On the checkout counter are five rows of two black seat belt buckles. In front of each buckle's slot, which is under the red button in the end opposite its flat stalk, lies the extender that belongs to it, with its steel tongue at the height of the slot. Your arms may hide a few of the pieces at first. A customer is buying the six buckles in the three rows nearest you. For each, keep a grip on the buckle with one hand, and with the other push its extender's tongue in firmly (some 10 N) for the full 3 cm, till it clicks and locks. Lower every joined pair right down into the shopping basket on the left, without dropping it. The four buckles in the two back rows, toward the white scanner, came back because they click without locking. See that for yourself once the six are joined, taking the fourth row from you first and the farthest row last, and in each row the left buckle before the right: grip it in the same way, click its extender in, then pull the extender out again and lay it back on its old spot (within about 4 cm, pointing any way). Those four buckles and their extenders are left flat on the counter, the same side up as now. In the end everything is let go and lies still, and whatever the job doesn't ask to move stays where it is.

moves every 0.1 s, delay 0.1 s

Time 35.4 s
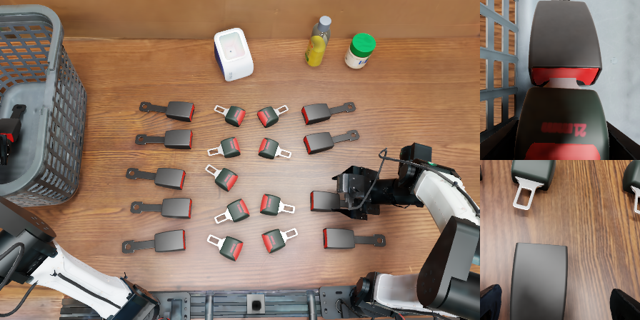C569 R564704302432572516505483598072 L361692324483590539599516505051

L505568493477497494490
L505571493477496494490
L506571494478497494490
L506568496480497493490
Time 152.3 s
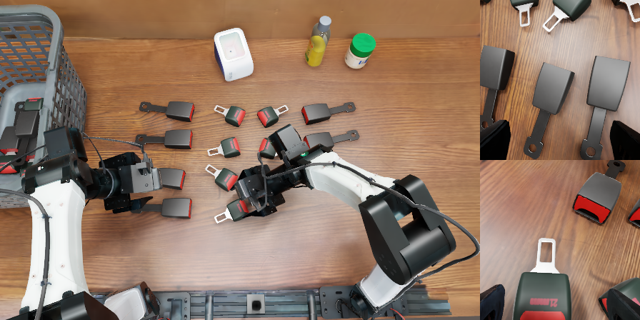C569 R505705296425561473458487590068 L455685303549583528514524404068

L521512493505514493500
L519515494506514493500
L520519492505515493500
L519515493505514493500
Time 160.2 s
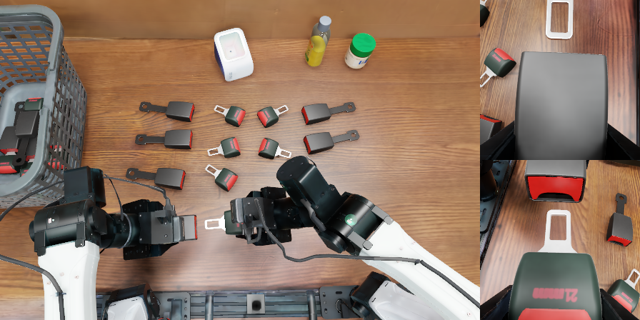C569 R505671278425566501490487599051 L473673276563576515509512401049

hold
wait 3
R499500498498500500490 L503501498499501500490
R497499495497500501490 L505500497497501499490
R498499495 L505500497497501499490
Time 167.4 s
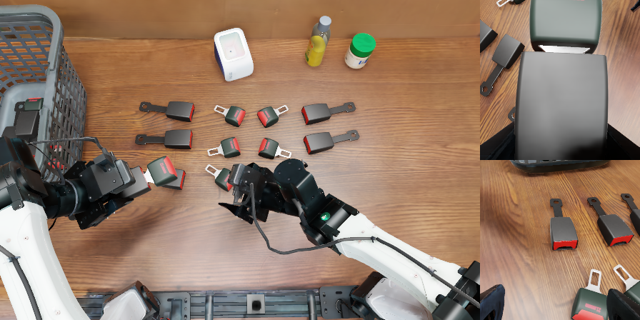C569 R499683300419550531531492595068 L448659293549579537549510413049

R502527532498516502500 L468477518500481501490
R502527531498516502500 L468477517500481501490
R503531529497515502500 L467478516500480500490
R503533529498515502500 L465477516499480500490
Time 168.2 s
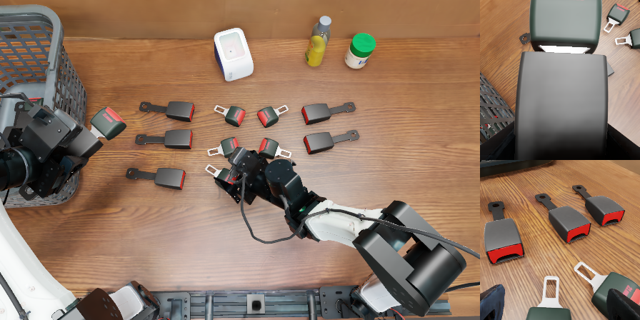C569 R497698316425541551554495584068 L429644306531579553577512437049

R498522497495501498500 L457488516499482499490
R499512497497500499500 L460492513499484499490
R498509498498500499505 L460495513500485500490
R498508498498500499505 L458495514500485500490
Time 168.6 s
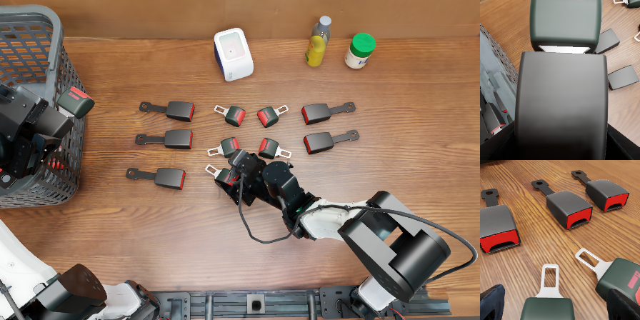C569 R497702317426544551555497583069 L417641312524579556586510450049

R498508498 L454494516501485500490
R498507498 L462496512501488501490
R498507498 L463499511500488501490
R498505498 L461498512500487501490
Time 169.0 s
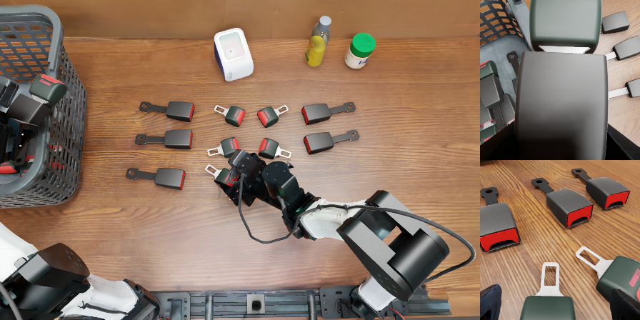C569 R497703317426544551555497583072 L406641317518579558592507461049

R498503498 L454498514500485500490
R498501499 L462500509500487500490
L466510508498488500490
L468517509497488500490
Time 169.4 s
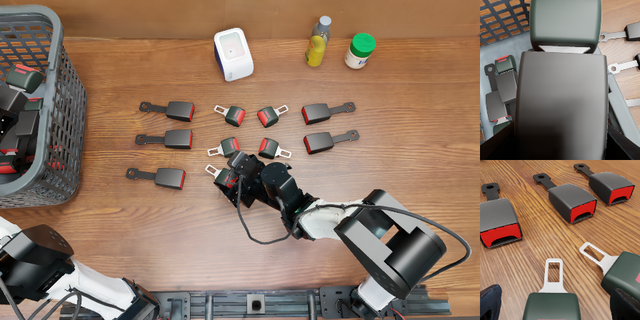C569 R497705316426545550555498583072 L395642322514579559596504472049

L466519511497488500490
L471525514498486501490
L475528518499484504490
L484527514499485504490
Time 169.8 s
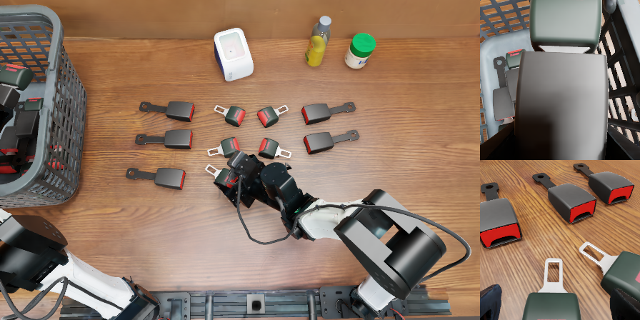C569 R497705316426545550555498583072 L386650329508580560598504482049

L494528506496486502490
L496522506497488503490
L494520505498488504490
L493510501499490505490
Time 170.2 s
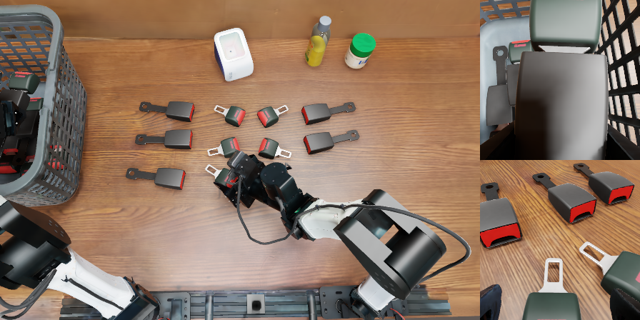C569 R497705316426545550555498583072 L383666335503582557600501493049

L493513500498491504490
L492518502497491504490
L491527505496491504490
L492525502496492503490
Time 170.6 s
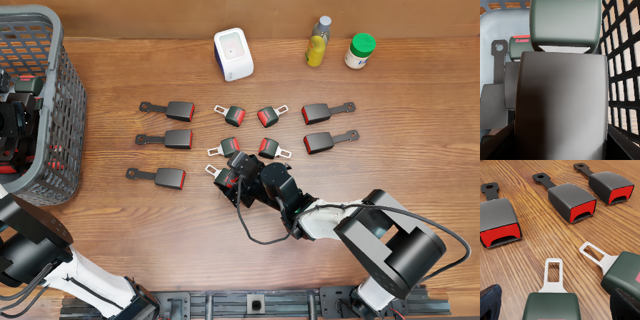C569 R497705316426545550555498583072 L383673338499583556600501500049

L492532504496492503490
L492538506496491503490
L493544508496491502490
L495535503496492502490
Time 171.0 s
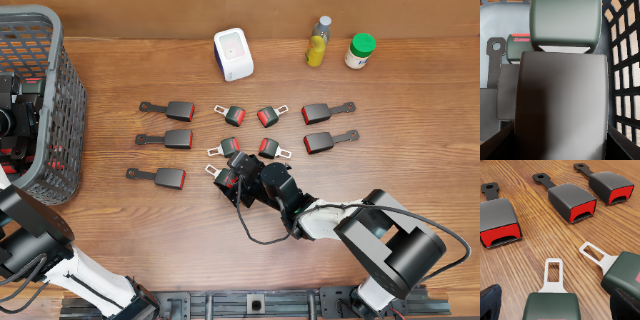C569 R497705316426545550555498583072 L382682342496583556600501505049

L495536498494494500490
L494535496494495500490
L492529497495496501490
L494530495493497500490
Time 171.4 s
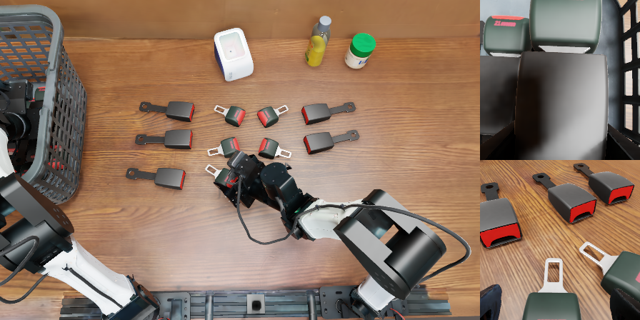C569 R497705316426545550555498583072 L383694343498585552600497509049

L495528494493498500490
L494520495495498501490
L495515493495498502490
L495511492495498503490
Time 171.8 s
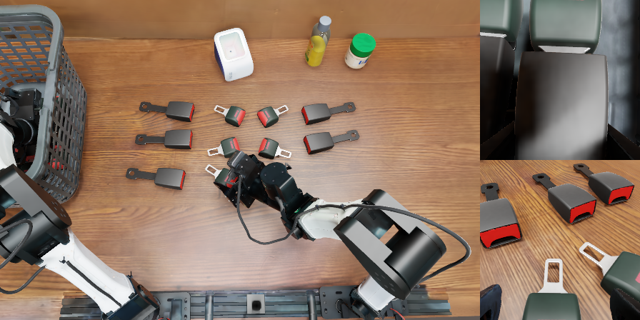C569 R497705316426545550555498583072 L384703343502588547599493509049

L495511491495498503490
L495514490494498503490
L496515489494498503490
L496515488494498503490
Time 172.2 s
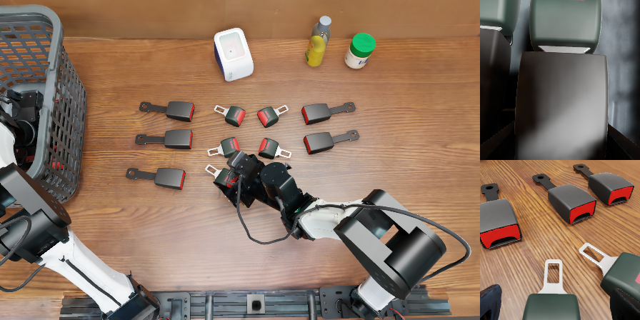C569 R497704316426545550555498583072 L384704342502589546599493510049

L496517487493498503490
L497520486492498502490
L497520486492498502490
L497520486492498502490
L497520486492498502490
L497520486492498502490
L497520486492498502490
L497519486493498502490
L498518487493498502490
L499517486492498501490
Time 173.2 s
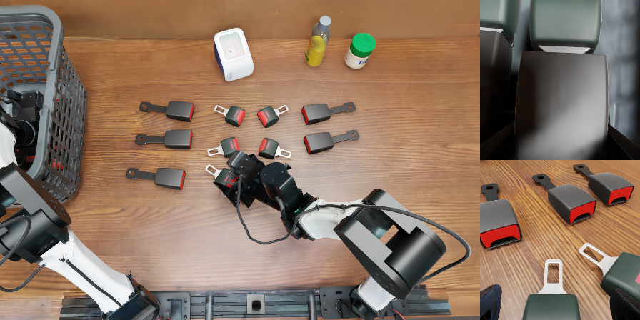C569 R497704316426545550555498583072 L384705343502588547599493510049

L499517486492498501490
L498517487493498501490
L497504490496498502514
L496492492498499504512
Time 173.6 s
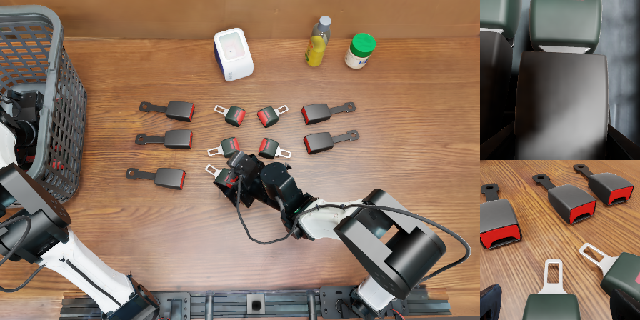C569 R497704316426545550555498583072 L384705343501588547599493510050

L496480495501499505509
L496466500505500505500
L497467500505500505500
L496470502506501505500
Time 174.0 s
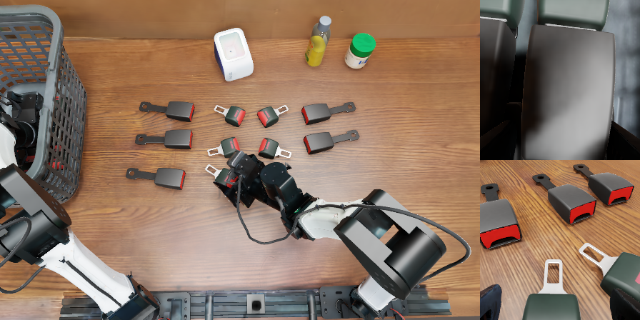C569 R497704316426545550555498583072 L383704341500589545599495511059

L496459502508501507500
L496447502510501508500
L495442503511501509500
L492437502511502509500
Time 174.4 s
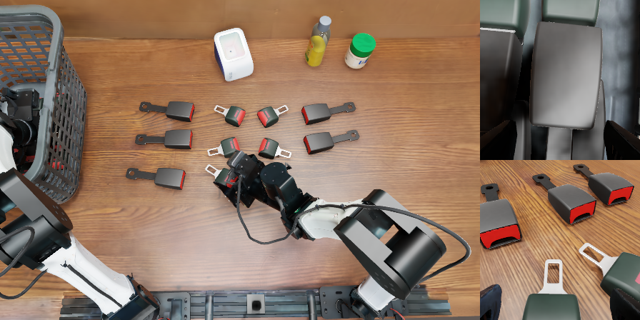C569 R497704316426545550555498583072 L383698341497588548599497511059

L490437499509504507500
L487433500510506507500
L486438504512505508500
L488436500512507509500
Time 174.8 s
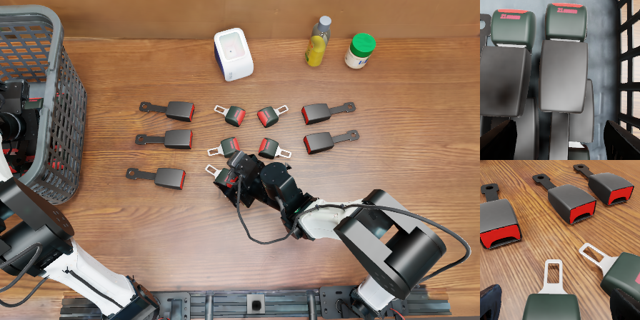C569 R497704316426545550555498583072 L382687340496586551600499508059

L495434495510510508500
L495425494511512509500
L494431497512510509500
L498432496512512510500
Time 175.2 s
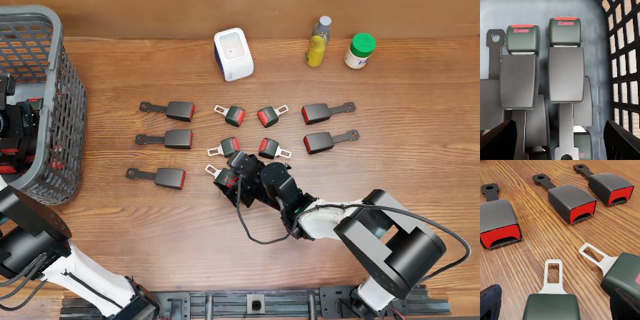C569 R497704316426545550555498583072 L381677338499585553600501501059

L503433493511514509500
L504430491511516509500
L506428492512517509500
L509432492512518509500
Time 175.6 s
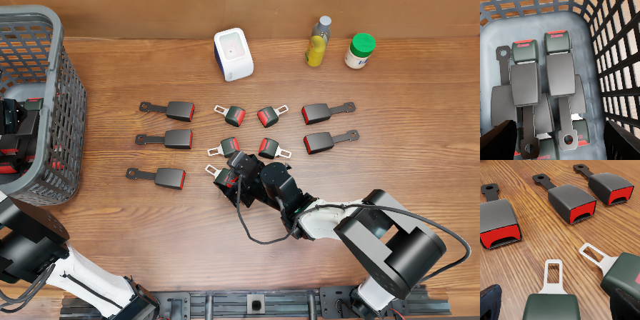C569 R497704316426545550555498583072 L383662335503583556599504490059

L509444495511518508500
L512453496510516508500
L515458496511514509500
L520455494511513509500
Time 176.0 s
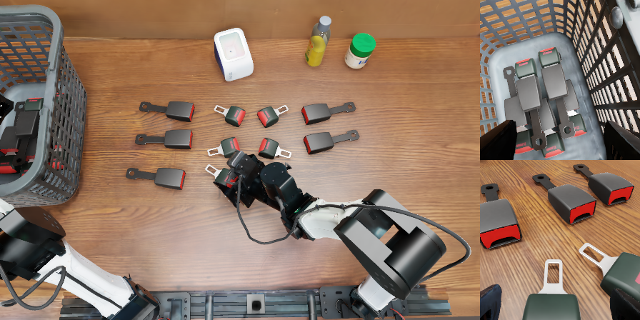C569 R497704316426545550555498583072 L387647332508580560596510475059

L518459493510510508500
L527459494510512508500
L538468492508515506500
L542470491507516505500
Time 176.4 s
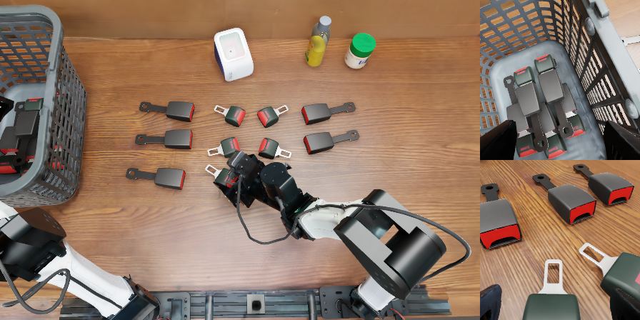C569 R497704316426545550555498583072 L391642330510578562593513467059

L549473491507518506500
L550479492507520507500
L546482493507519507500
L545486494507520507513
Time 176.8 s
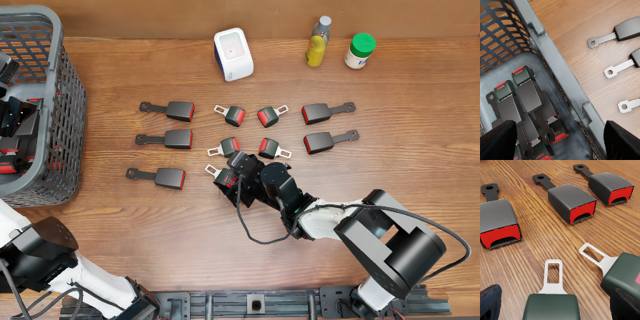C569 R497704316426545550555498583072 L405639328519578559586516452059

L545491493507521507513
L541493494506519506507
L539497493506520506500
L538502493505520507500
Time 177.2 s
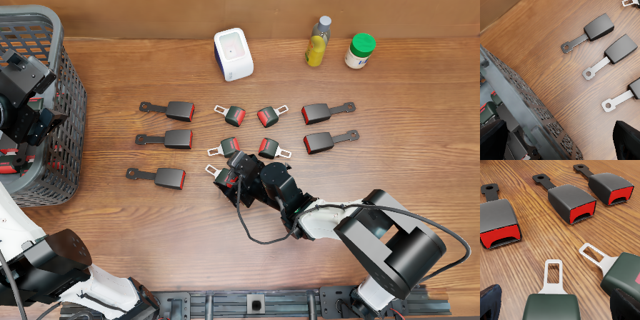C569 R497704316426545550555498583072 L418642327527579555575518437072

L535503493505519506500
L532507493505519506500
L530512493505520507500
L527511493504518506500
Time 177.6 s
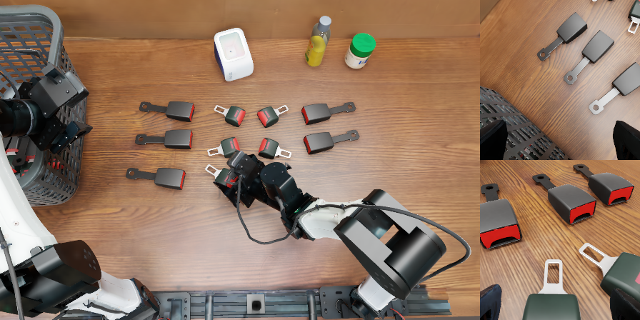C569 R497704316426545550555498583072 L428649325534581548561519423072

L527514493504519507500
L525516493504520507500
L523514492504518507500
L521516494504518506500
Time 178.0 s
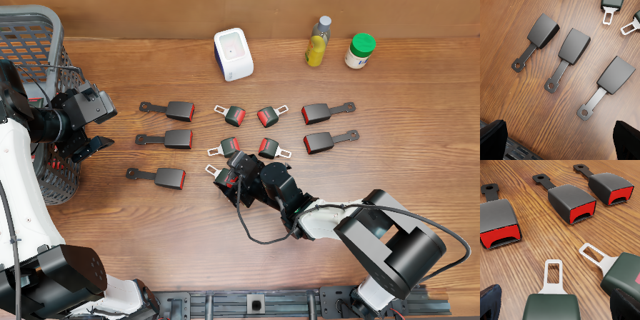C569 R497704316426545550555498583072 L437658324540583538545518413072

L522519494504519506500
L521517495504519505500
L519520495503518504500
L518523497502518503500
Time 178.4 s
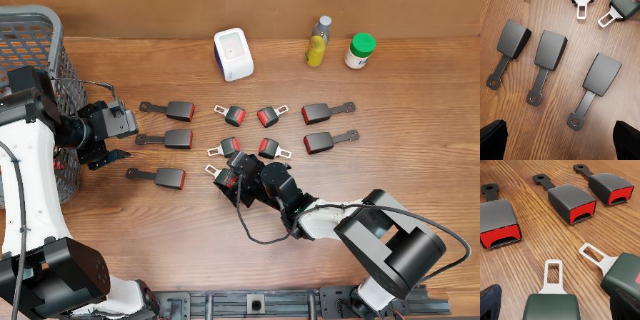C569 R497704316426545550555498583072 L444668322543585528528517405072

L518527497500518502500
L518531497500520502500
L517536497500521502500
L515531496501519502500
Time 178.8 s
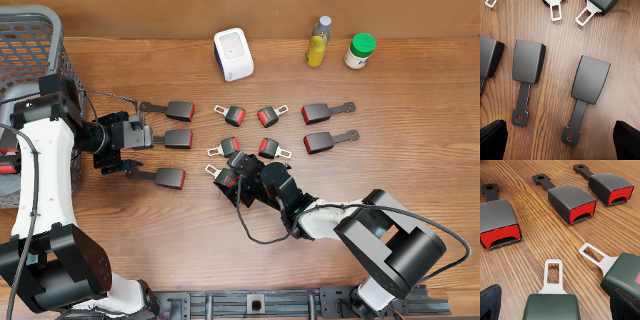C569 R497704316426545550555498583072 L450679320546587518510515402072

L513531497501517501500
L511532498501516500500
L510533499500515499500
L508526499500513498500
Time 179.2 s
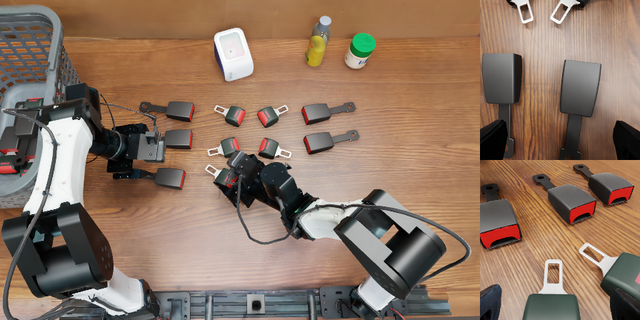C569 R497704316426545550555498583072 L454691319548587508493512401072

L505520500500509498500
L504516501500506498500
L504515501499504497500
L504513501499503497500
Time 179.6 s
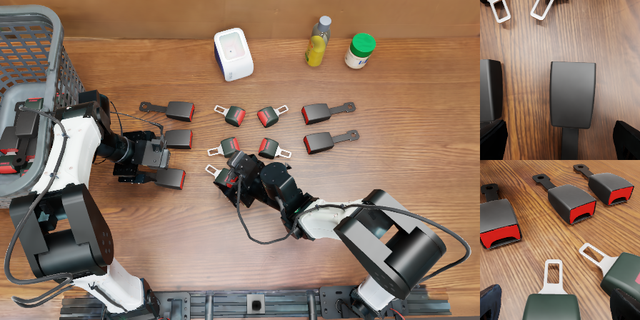C569 R497704316426545550555498583072 L455699318549587501486509401072

L504510502500502497500
L504508502500502497500
L504507502500502497500
L505507502500502497500
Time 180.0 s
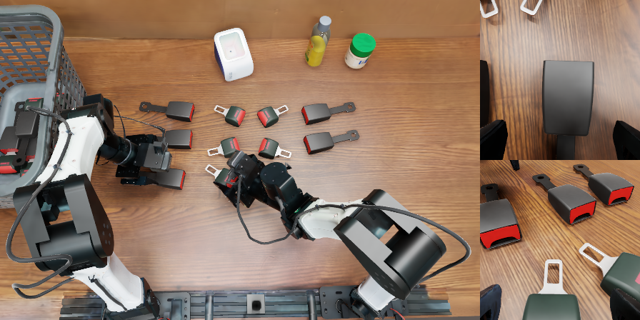C569 R497704316426545550555498583072 L456703317550586497485505401072

L505506503500501497500
L505504503501501497500
L504501503501501497500
L504499503502501497500
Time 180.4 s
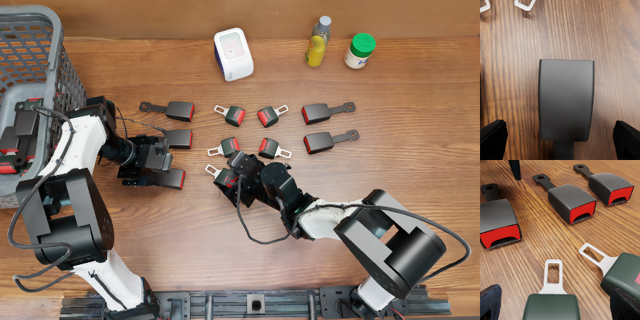C569 R497704316426545550555498583072 L456706317551586495485503401072

L504498504502501498500
L504498504503501498500
L504497503502501498500
L504497503502501498500
L503498502
